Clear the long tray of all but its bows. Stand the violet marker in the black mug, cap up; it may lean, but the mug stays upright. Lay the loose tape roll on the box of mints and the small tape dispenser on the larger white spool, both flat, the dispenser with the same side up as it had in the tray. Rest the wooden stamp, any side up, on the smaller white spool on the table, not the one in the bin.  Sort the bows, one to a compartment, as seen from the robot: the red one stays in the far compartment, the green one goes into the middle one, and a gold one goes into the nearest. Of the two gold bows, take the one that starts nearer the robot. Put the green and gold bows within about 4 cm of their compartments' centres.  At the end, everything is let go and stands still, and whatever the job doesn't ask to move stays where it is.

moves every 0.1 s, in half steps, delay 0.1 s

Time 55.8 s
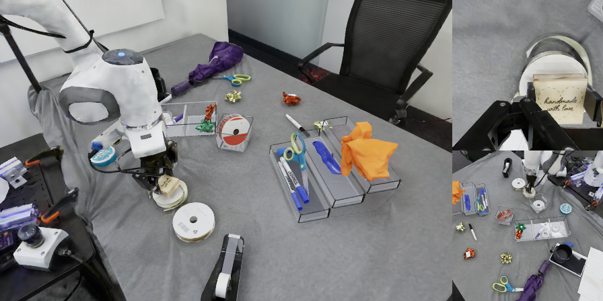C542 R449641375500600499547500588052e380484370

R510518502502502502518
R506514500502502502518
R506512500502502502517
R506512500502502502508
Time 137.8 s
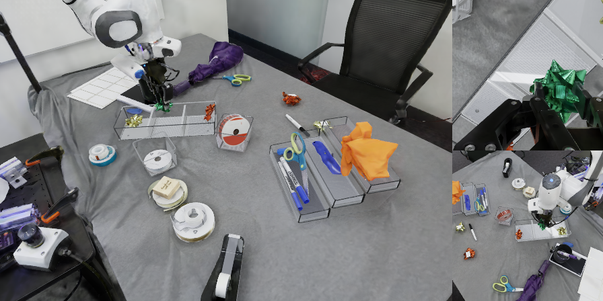C542 R438629451500600500436500576036e370486397

R504504500
R504504500
R504504500
R504504500
R502506500
R502506500
R502504498
hold
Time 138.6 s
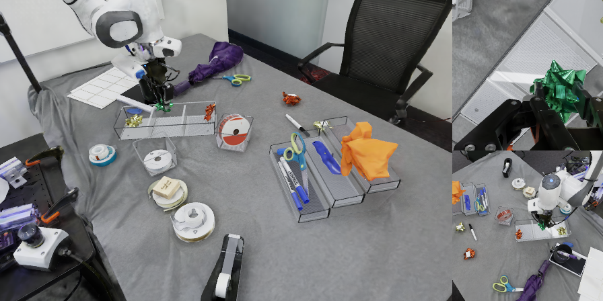C542 R439629451500600500435500576036e371486397

hold
hold
hold
hold
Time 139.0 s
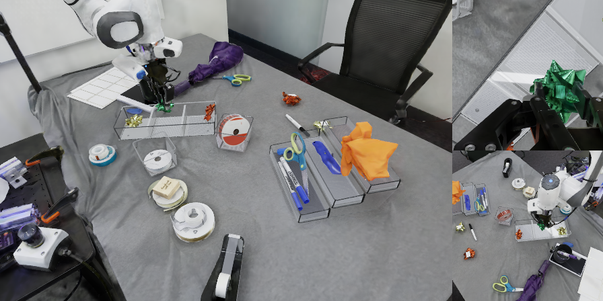C542 R439630451500600500435500576036e371487397

hold
R500518502
R502536504
R506556506
R510568508
R510570506
R508566506
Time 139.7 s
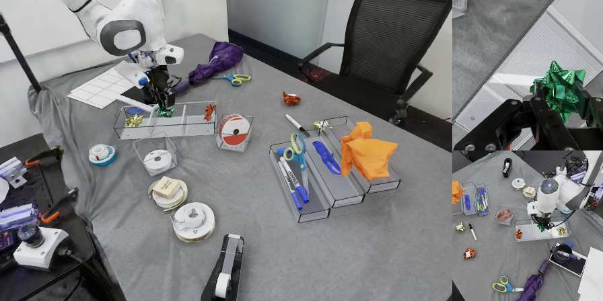C542 R439636451499600499435500576035e374489400

R508554504
R506544504
R506532504
R506524506
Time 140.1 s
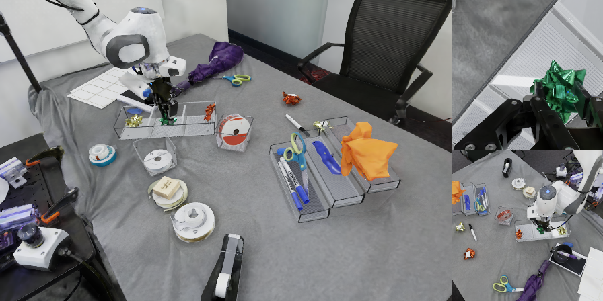C542 R439644451499600499435500576035e378494403

R506516506
R506512506
R502506502502500498540
R498502498502500498540
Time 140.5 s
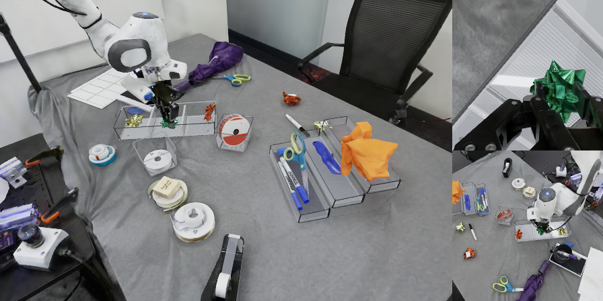C542 R439647452499600499435500576035e379496404

R496502498502500498540
R496500498502500498539
R496500498502498498530
R496500498500498498520
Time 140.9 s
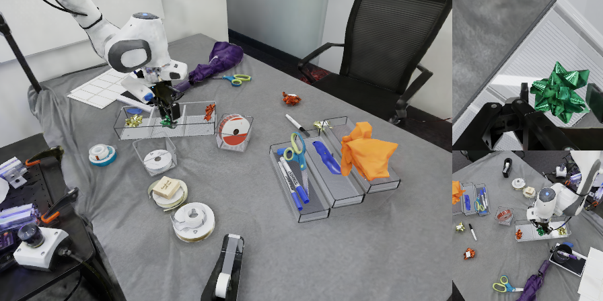C542 R440647452499600499435500576069e379496404

R496488496500500498510
R496474496
R496446496
R496420496
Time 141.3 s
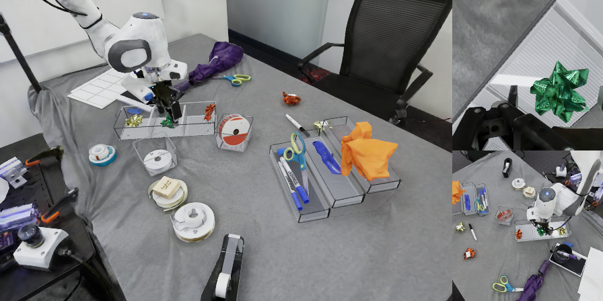C542 R440647452499600500435500576084e379495404

R492392494
R486376488
R483368483
R481368479
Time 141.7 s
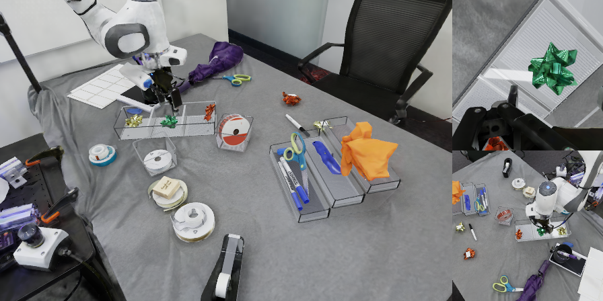C542 R442635454500600502435499576084e375490400

R479370475
R479374475
R481378475
R481382475494500500500
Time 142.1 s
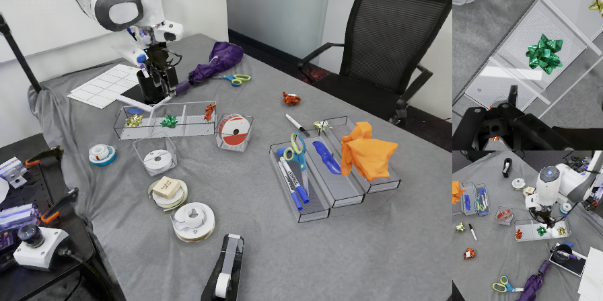C542 R441617454500600502435498576084e367482393

R483394477494500500500
R485404477494502500500
R487436480494502500500
R489462480492502500500
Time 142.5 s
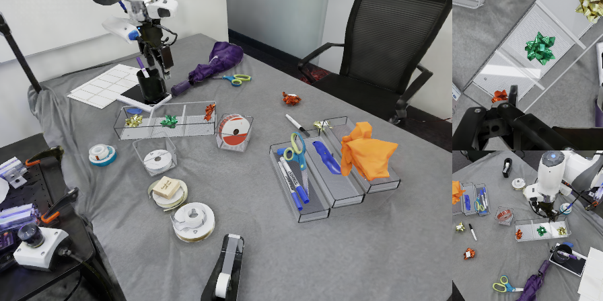C542 R440602454500600503434498575084e361478387

R491482482492502500500
R491492482492502500500
R491494484492502500500
R493494484492502500500
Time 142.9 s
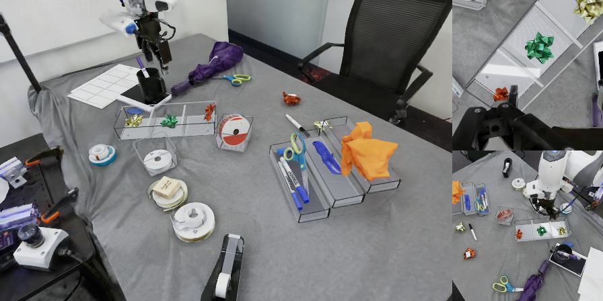C542 R440600453500600503434498575084e359477386

R492494488494504500500
R494492492
R494492496
R496496498
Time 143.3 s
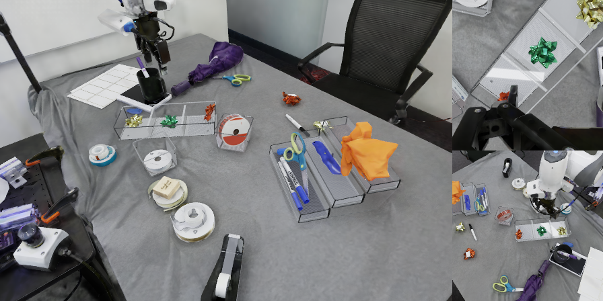C542 R440599452500600500435500576084e359476386

hold
hold
hold
hold
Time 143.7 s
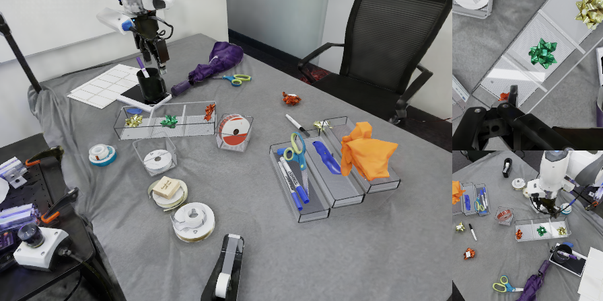C542 R439599451500600499435500576084e358476385

hold
hold
hold
hold
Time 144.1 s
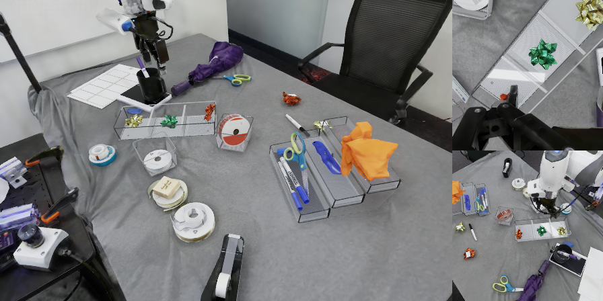C542 R439599451500600499435500576084e358476385

hold
hold
hold
hold
